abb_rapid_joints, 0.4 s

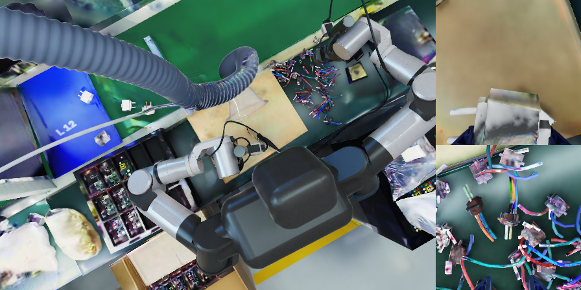R joints -59 -94 68 -95 -97 62 -58, 351 -438 129, 13 0 -99, -26 -97 -4, 26. L joints -61 41 -62 -135 66 93 96, 189 31 124, -6 -20 -98, -95 31 0, 46. Camera 208 93 1383, 3 -2 -100, -46 -89 0
T_ROB_R: MoveAbsJ [-59.0,-93.9,68.3,-94.9,-96.7,61.6,-57.9], vmax, fine, tool0;
T_ROB_R: g_MoveTo 25.9;
T_ROB_L: MoveAbsJ [-61.0,41.1,-61.9,-135.3,66.3,93.0,96.2], vmax, fine, tool0;
T_ROB_L: g_MoveTo 45.7;

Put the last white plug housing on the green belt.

T_ROB_R: g_MoveTo 26.9;
T_ROB_L: MoveAbsJ [-53.4,56.0,-54.5,-140.5,66.3,84.5,97.3], vmax, fine, tool0;
T_ROB_L: g_MoveTo 0.8;
